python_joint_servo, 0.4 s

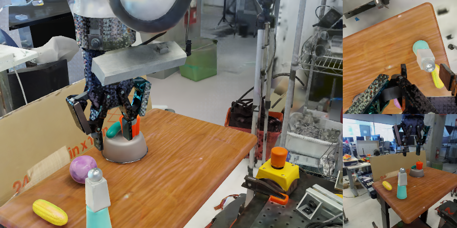R joints 10 1 13 -130 -3 132 43, 480 200 212, 2 -2 -100, 32 95 -2, 51. Camera 50 649 559, 51 -74 -44, -82 -57 0
arm.servo_j([0.181, 0.009, 0.227, -2.277, -0.050, 2.296, 0.758])
arm.gripper.move(0.051)

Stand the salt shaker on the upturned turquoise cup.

arm.servo_j([0.171, -0.020, 0.228, -2.295, 0.005, 2.278, 0.696])
